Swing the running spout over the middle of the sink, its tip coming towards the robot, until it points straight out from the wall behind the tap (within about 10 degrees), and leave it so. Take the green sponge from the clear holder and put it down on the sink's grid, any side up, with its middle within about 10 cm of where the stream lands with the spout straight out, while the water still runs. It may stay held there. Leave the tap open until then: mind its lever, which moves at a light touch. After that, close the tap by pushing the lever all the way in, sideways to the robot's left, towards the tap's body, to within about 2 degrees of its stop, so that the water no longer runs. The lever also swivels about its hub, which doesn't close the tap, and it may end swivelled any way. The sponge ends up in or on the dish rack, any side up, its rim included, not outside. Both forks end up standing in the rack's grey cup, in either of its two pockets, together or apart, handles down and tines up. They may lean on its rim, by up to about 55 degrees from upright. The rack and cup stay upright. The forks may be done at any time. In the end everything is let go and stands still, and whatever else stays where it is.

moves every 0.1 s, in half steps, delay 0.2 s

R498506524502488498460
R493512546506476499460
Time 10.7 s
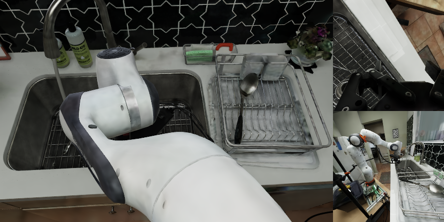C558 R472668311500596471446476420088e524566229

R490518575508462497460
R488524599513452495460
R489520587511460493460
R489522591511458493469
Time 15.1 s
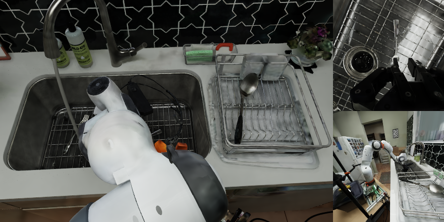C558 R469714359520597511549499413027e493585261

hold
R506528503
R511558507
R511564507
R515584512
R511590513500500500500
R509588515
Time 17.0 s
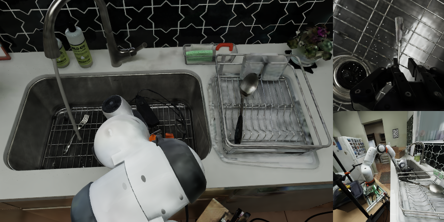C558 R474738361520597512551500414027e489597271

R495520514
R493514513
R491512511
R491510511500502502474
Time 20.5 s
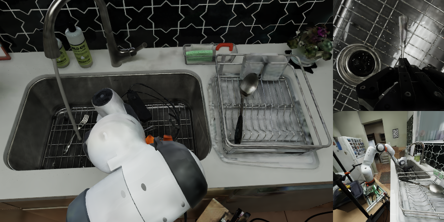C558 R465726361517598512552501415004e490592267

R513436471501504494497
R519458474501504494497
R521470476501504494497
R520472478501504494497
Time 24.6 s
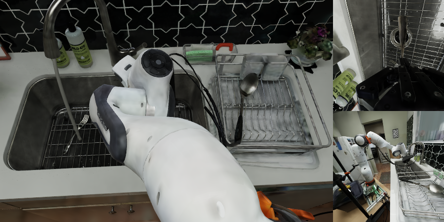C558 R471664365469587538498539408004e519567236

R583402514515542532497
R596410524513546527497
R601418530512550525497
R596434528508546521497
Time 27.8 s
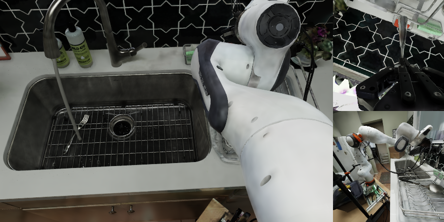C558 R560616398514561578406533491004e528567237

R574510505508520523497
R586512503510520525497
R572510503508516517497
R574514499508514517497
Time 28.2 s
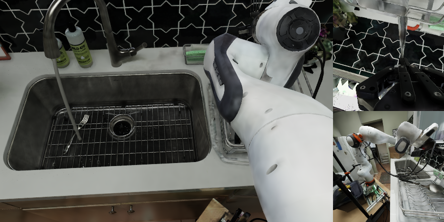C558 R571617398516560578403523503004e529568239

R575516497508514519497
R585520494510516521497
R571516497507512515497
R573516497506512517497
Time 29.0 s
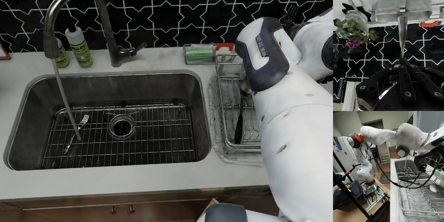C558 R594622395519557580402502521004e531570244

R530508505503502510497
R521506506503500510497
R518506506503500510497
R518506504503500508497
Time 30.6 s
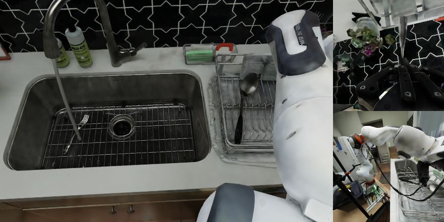C558 R607625393519556580405491529004e534572248

hold
hold
hold
hold
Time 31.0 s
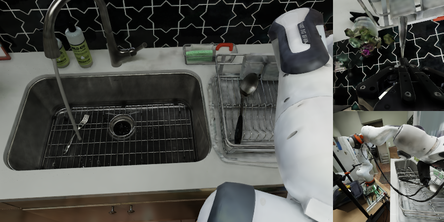C558 R606625394518556581404491528004e534572249

hold
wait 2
R501500528
R500498556
R500500584
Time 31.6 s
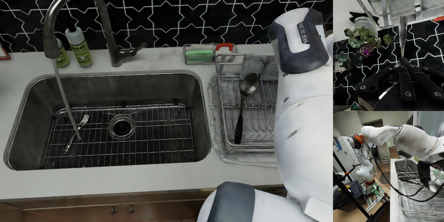C558 R606625394518556581404491527004e534572250

R502502601
R503522589
R503538573
R501552546
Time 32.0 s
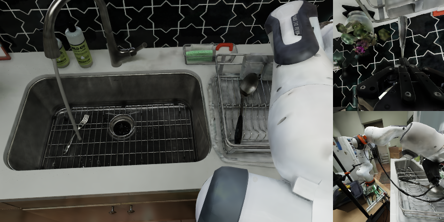C558 R606625405516556582404490526004e535576257

R502556524
R503556508
R502558498
R501556492
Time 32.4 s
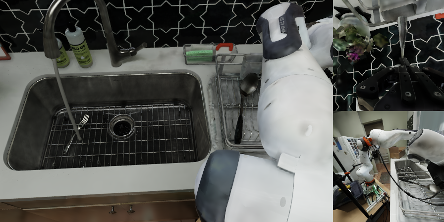C558 R605634410516557580404489526004e536580264

R497554486
R496550481
R496536481
R496528481
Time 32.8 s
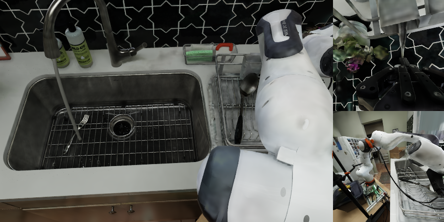C558 R604643410515556581404489526004e537582266

R496522481
R496522481
R498522482
R498522482
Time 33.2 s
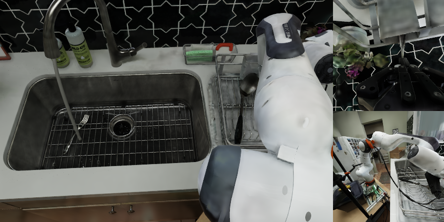C558 R603646410515556581404488526004e537582266

R500522482
R500522482
R500516484498504496497
R500510484498504496497
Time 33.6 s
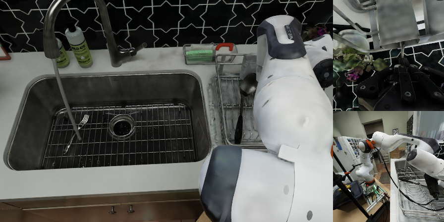C558 R603649409515556582404488526004e538582266

R501506486498504496497
R501504486498504496497
R501504486498504496500
R501504486498504496500
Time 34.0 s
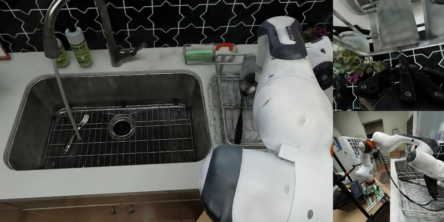C558 R603650409515556582404488526000e538582267

R499504486
R500500500500500500500
R500500500
hold
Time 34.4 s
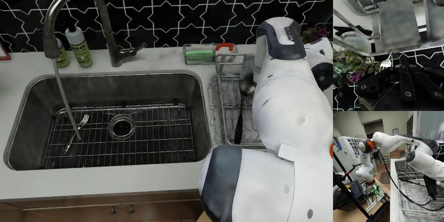C558 R603651408518556581404490527000e538582267

hold
hold
R500496502
R498496502
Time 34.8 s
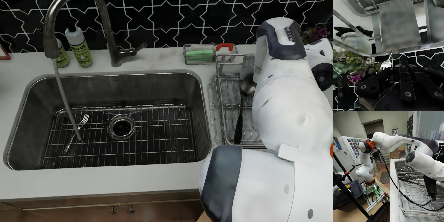C558 R604651408518556581404490528000e538582266

R494468481
R488438459
R468406435500498500540
R450384415496496502540
R423406428494494503540
R399436450491492505540
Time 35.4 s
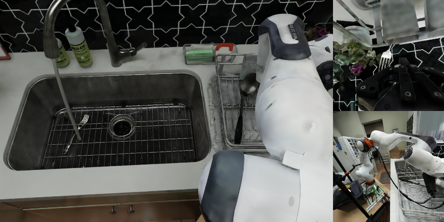C558 R603640404519554582404492527012e536578260

R389470469489490505540
R413496481489492505540
R420506494489494505540
R423506502490494503540
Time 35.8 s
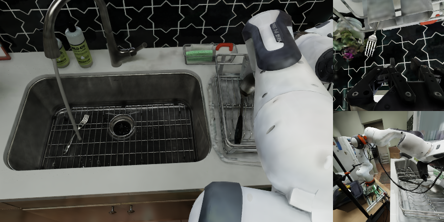C558 R589629400514555582403492522047e532572250

R414502512490492503532
R427502509492494503524
R423500510492494503515
R423498510492494503506
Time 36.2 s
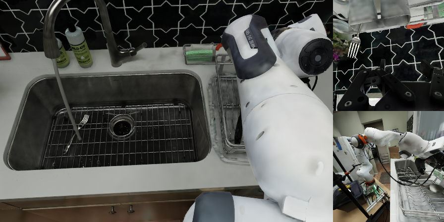C558 R577629402510558581402493518082e529571248

R412496513492492501500
R427498509492494503500
R425498509492494503500
R423496508492494503500
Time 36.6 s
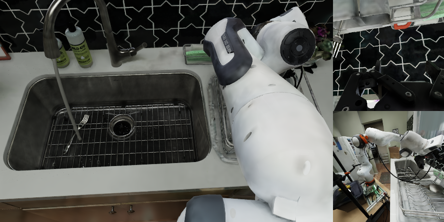C558 R565628405507559580401493514088e528571248

R415494510492492501500
R427494507492494501500
R423492504492494501500
R421492502492494501500
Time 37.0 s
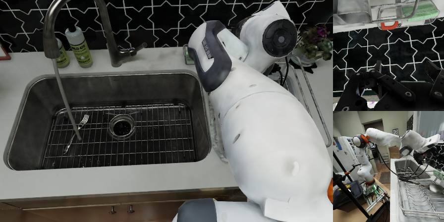C558 R553627407503561579401494509088e526571248

R413490501492494501500
R428490501492496501500
R426490497492496501500
R422488492492496501500
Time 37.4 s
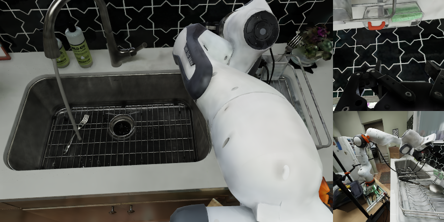C558 R541626408500563578400494505088e524571247

R415488489492496499500
R429490491494496499500
R427490485494496499500
R428490479494498499500
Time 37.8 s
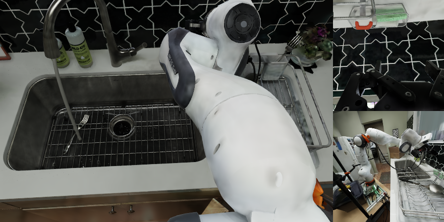C558 R528624408497564577400495501088e523570246

R418490474492498499500
R432492473492498501500
R431494469494498501500
R429494465494498499500
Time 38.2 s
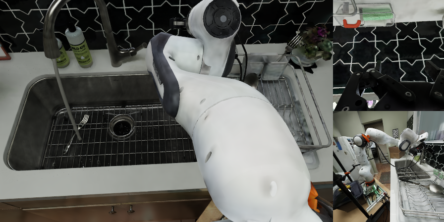C558 R516622407495565576400495497088e522569244

R419494462494498497500
R431496465494500499500
R427496463494498499500
R427494463494498499500
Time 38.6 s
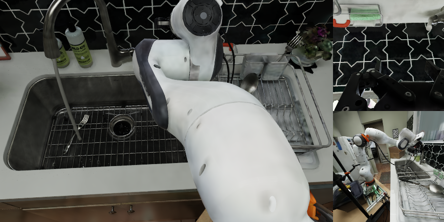C558 R505620404493565575400496494088e521569241

R417494462492498499500
R433496465494500499500
R429494467494500499500
R429492467494500497500
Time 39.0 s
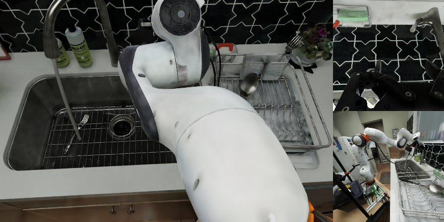C558 R493618400490567574401496491088e521568239

R419492466494498497500
R435492471
R432490473
R430488475496502498500
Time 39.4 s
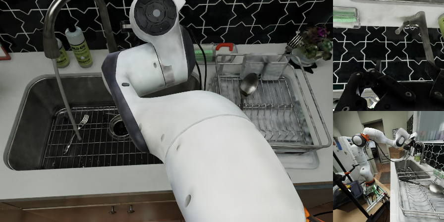C558 R481616395488568573401496487088e520568237

R420486474496500498500
R434488479
R432488479
R432488477500504496500
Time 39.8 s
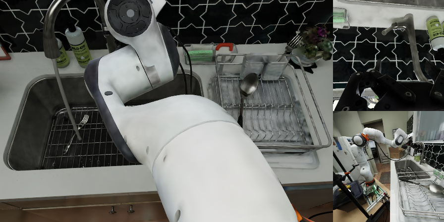C558 R470615391486568572401496484088e519567236

R422486474502504496500
R436488479
R434488477504506498500
R434488477504508498500
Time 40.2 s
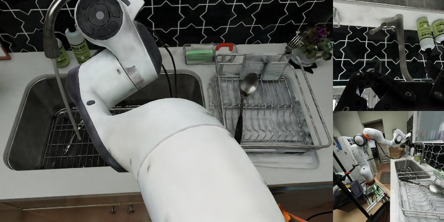C558 R458613387485568572402497482088e518567235

R424488472506508499500
R436490477504508498500
R434490477506508499500
R432490479510510499500
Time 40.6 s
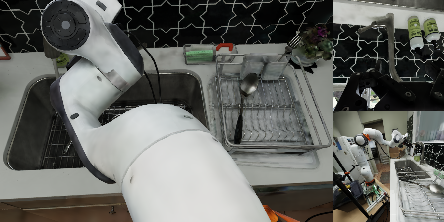C558 R447611383485566574402498482088e516567235

R424490476512510499500
R436492481510510501500
R431492483510510501500
R429492485512510501500
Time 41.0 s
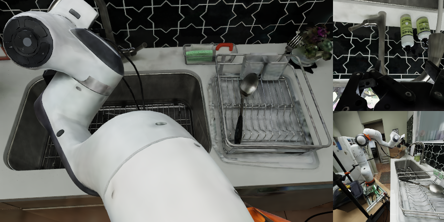C558 R436610377486563577401499483088e515567234

R417492484514512501500
R429494489512510501500
R427506509512510501500
R425516531514510501500
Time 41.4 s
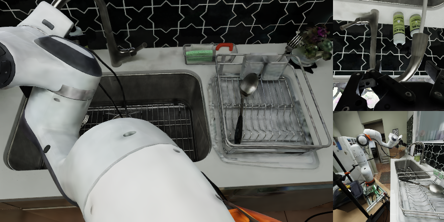C558 R426609372487559580401500485088e513568235

R427522543514510501500
R441534562510510501500
R456538574508508501500
R472536580506508501500
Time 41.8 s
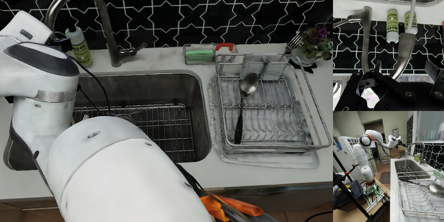C558 R416613375489556582401500486088e507570240

R480528574506506501500
R485522567508506503500
R486516557508504503500
R487512549508502503500
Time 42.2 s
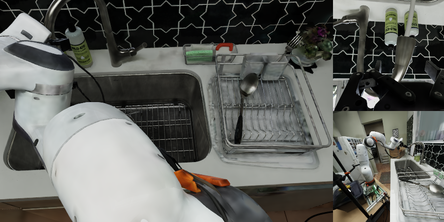C558 R415617382491556582401501488088e503573245

R486510543508502503500
R486508541508502503500
R486508539508502503500
R486508537508500503500
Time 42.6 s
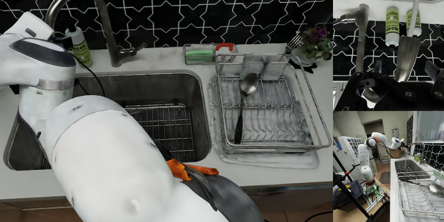C558 R414619386491556583401501489088e501575248

R486508537506500503500
R489506533506500503500
R489504527506500503500
R488502521506500503500
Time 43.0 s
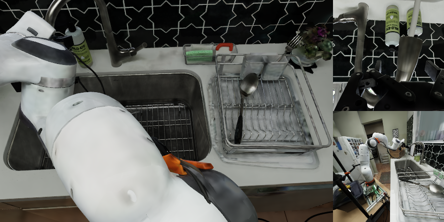C558 R414621388491556583401501489088e500576250

R488502519506500503500
R490500517506500503500
R490502517506500503500
R490502515
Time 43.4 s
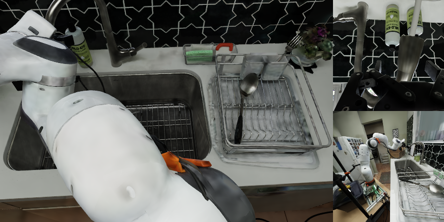C558 R414621389491555583401500489088e500577251

R493502511
R493500505
R496498500
R498496496
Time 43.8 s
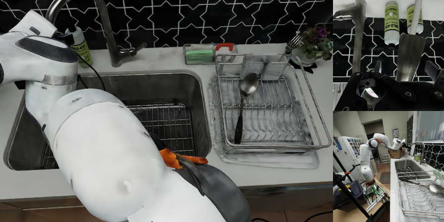C558 R413621392491553584401500489088e499578252

R500498496
R502498496
R504500496
R504500496
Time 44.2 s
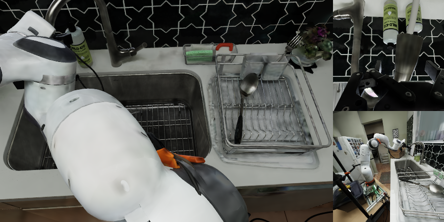C558 R412621391490553584401499489088e498578253

R504500496
R504500496
R504500496
R504500496
R526500482500500498460
R547500471500500498460
R568502459500500500460
R582502448498500500465
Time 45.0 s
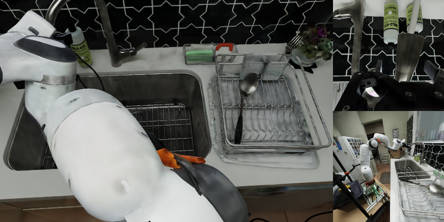C558 R414621391491553585401500489075e500577251

R592502445498500502474
R605506450496502500483
R613508457498502500493
R612510463
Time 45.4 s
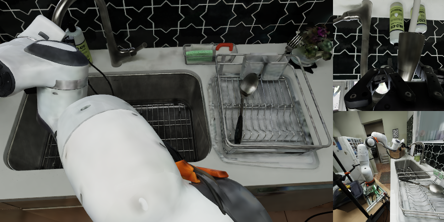C558 R422620386491552585401500489040e505573246

R585510472
R575510477
R564510480
R560510484
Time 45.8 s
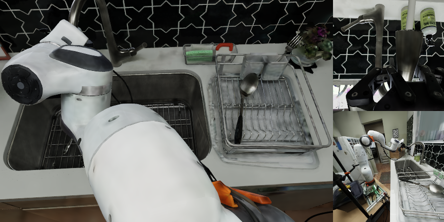C558 R435620383492552585400500490040e511569240

R552508487
R545508488
R539506490
R535506491
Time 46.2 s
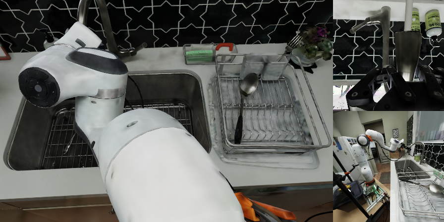C558 R442620382492552585400499491040e514568237

R533506491
R531506493
R531504493
R529504493
